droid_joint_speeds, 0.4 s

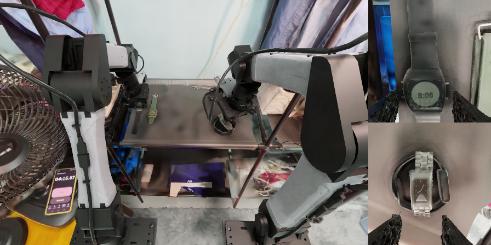R joints 10 95 66 -46 0 -16, 340 -131 87, 24 4 -97, 43 -90 7, 36. L joints 3 125 90 -42 1 4, 460 208 20, 23 -1 -97, -3 -100 1, 50. Camera -88 7 573, 63 2 -77, 3 -100 -1

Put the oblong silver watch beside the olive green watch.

[0.00, -0.01, 0.00, -0.01, 0.01, 0.01, 0.63, -0.06, -1.03, -0.56, -0.19, -0.02, -0.10, 0.40]
